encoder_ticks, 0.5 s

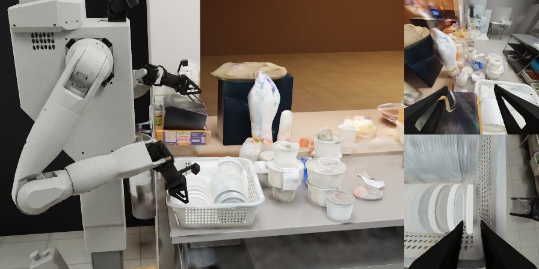R joints 33 -19 14 134 -58 -54 -59, 309 -183 115, 47 -4 -88, -12 -99 -2, 33. L joints -19 32 -5 -154 55 47 -51, 405 215 420, 94 -1 -35, 1 -100 5, 89. Camera 152 -1744 936, 13 93 -34, 99 -14 0
2422,1826,2207,3572,1385,1431,1379,33,1828,2408,1993,299,2671,2579,1473,89

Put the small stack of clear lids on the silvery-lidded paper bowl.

2422,1840,2208,3567,1409,1430,1394,12,1828,2408,1993,299,2671,2579,1473,89
